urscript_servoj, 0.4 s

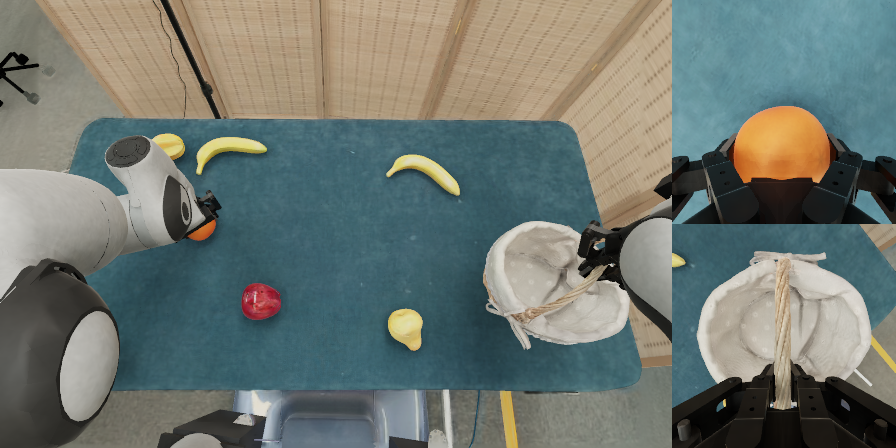R joints 7 -21 -20 -136 -8 116 -17, 425 -364 321, 0 0 -100, -60 -80 0, 7. L joints -1 23 13 -133 -12 155 113, 505 373 37, 0 0 -100, -69 72 0, 70. Camera 238 12 851, 36 4 -93, 14 -99 1
servoj([0.1233, -0.3699, -0.3546, -2.3714, -0.1355, 2.0194, -0.2945]) # right
rq_move(234) # right
servoj([-0.0155, 0.4029, 0.2306, -2.3211, -0.2107, 2.7075, 1.9760]) # left
rq_move(46) # left

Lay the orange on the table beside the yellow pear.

rq_move(255) # right
servoj([-0.0207, 0.3889, 0.2349, -2.3304, -0.2053, 2.7027, 1.9706]) # left
rq_move(165) # left
